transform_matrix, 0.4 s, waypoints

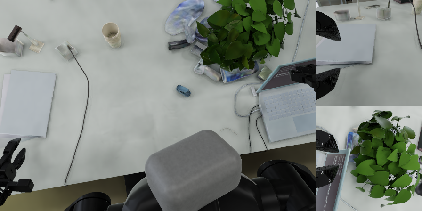R 341 -478 290, 53 15 -83, 26 -97 -1, 25. L 277 617 68, 74 -19 -64, -62 16 -77, 60. Camera 156 48 1130, 17 -3 -98, -18 -98 0
right matrix: 0.806 0.262 0.531 0.341 0.214 -0.965 0.152 -0.478 0.552 -0.009 -0.834 0.290; gripper: 0.025
left matrix: -0.251 -0.620 0.743 0.277 -0.968 0.160 -0.193 0.617 0.001 -0.768 -0.641 0.068; gripper: 0.060

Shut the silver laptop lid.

right matrix: 0.859 0.256 0.444 0.367 0.225 -0.967 0.123 -0.523 0.460 -0.006 -0.888 0.301; gripper: 0.000
left matrix: -0.250 -0.620 0.744 0.277 -0.968 0.160 -0.192 0.618 0.000 -0.768 -0.640 0.068
